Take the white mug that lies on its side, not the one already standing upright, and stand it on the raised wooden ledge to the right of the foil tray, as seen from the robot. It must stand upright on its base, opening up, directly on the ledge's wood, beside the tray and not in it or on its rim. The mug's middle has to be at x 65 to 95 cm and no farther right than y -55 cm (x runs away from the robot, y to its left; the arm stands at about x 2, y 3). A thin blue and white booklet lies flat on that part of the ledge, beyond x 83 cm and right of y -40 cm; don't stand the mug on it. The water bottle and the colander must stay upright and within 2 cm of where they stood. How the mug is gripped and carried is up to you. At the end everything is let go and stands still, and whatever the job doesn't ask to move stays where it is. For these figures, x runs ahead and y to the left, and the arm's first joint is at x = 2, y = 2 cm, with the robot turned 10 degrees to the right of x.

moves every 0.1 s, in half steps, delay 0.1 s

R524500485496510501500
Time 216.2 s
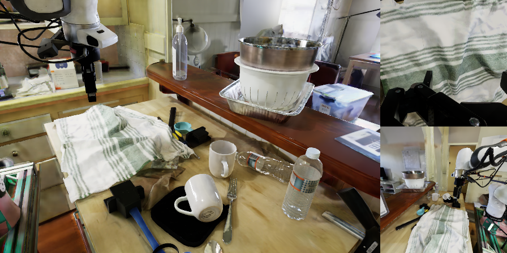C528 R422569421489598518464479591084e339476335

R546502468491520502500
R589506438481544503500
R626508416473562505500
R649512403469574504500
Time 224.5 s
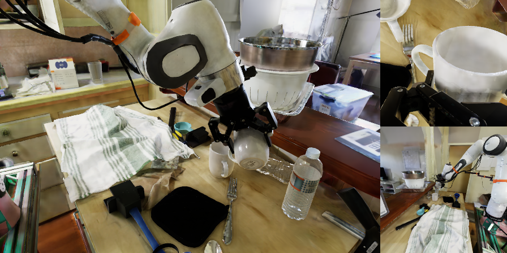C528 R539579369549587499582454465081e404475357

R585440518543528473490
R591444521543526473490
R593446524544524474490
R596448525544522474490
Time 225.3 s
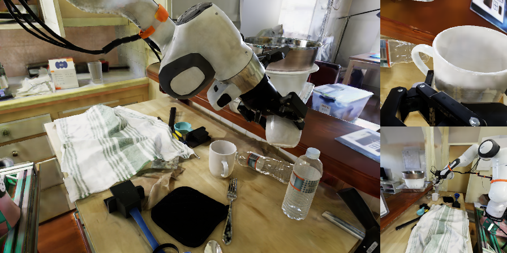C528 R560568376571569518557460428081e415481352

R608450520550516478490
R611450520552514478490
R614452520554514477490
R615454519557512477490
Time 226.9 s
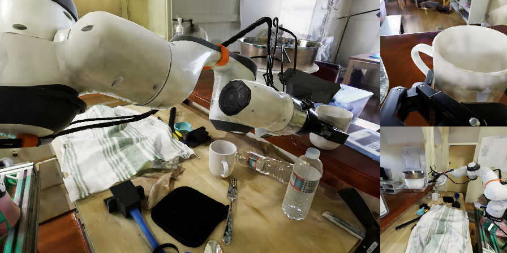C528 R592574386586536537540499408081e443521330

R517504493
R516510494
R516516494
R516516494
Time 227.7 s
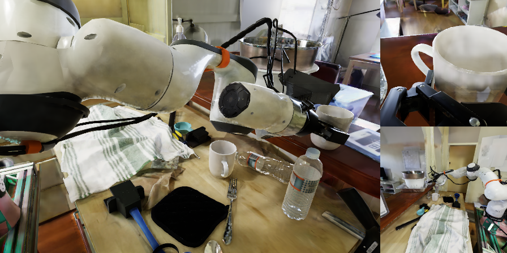C528 R593574386586535537539499408081e443522330

R512516492
R512516492
R512516492
R512516492
R507512496
R503508497
R503508497500498500514
R503508497
R503508497
R503508497
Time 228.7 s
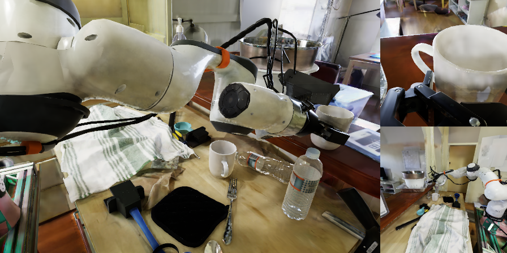C528 R593575386586535537540499408084e444523330

R505498496
R506488495
R506484495
R506486495
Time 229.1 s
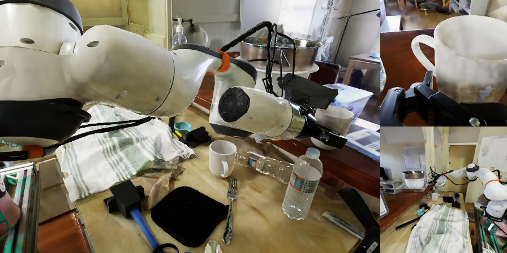C528 R593576386586535537540499408084e444524330

R505492496
hold
R490498501
R479492500
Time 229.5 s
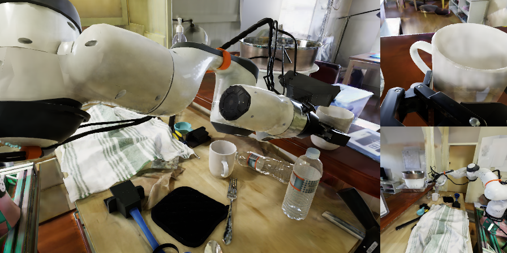C528 R593575386586534537540499408084e443523329

R464488492
R447486485498500504500
R429476474492500518500
R414464469485500529500
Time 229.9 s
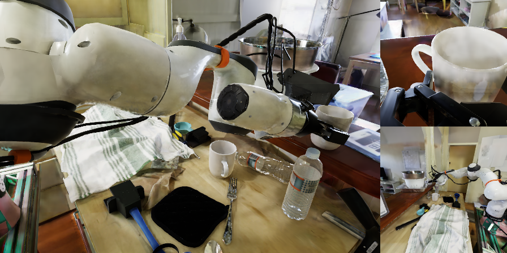C528 R590573384586535538540501409084e441518329

R406432468479500540500
R401404460473502545500
R411386453475506544500
R423370448478512538500
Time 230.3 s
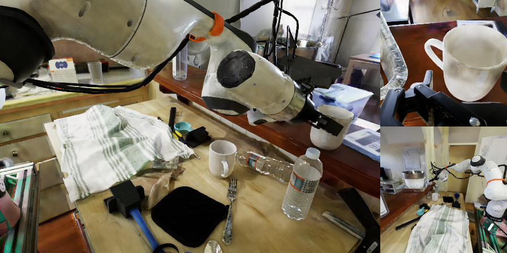C528 R582565384575553539546500411084e432500336

R438400454486516526500
R452448457492516518500
R464494462496514511500
R477520467498510510500
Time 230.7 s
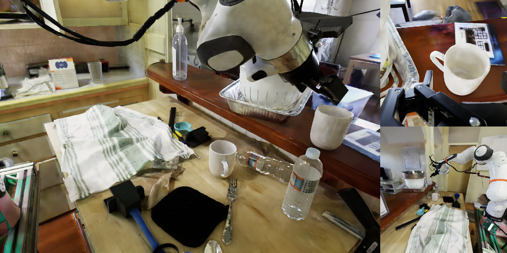C528 R576550382571561534544499410084e422486348

R482520471499510508500
R486510475500508506500
R488500484498506504500
R489494491
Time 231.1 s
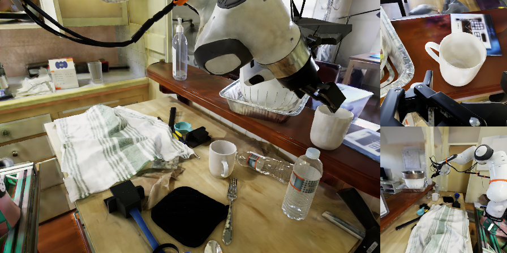C528 R575554378571563532541500409084e421485349

R490492498
R493494501
R496498501
hold
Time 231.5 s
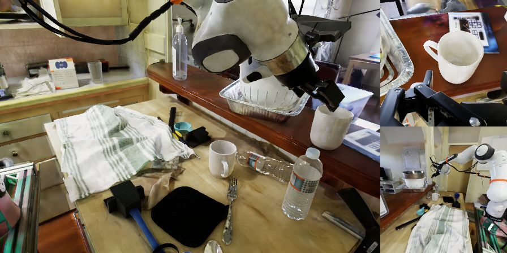C528 R574552378571564531540499409084e419484349

R502504499
R503504500
R503502500
R504500502
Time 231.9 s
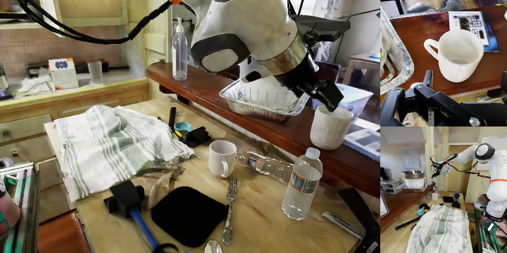C528 R573553378570564531540499409084e419484349

R504500502
R504500502
R504500502
R504500502
R504500502
R504500502
R504500502
R504500502
R504500502
R506500500
R506500500
R504500499
R504500499
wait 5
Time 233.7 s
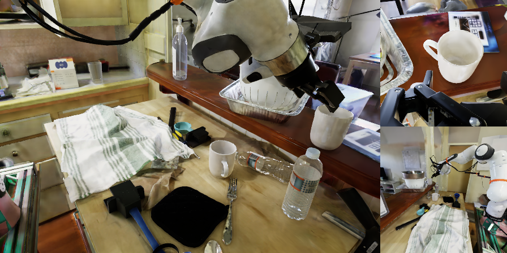C528 R574553378570564531540499409084e420484349

hold
hold
hold
hold
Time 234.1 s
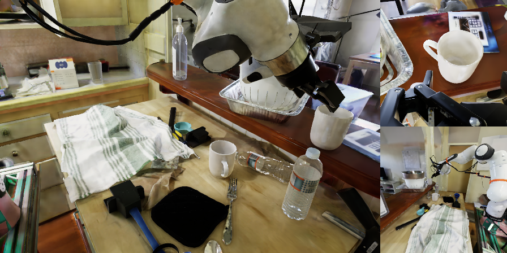C528 R574553378570564531540499409084e420484349

done
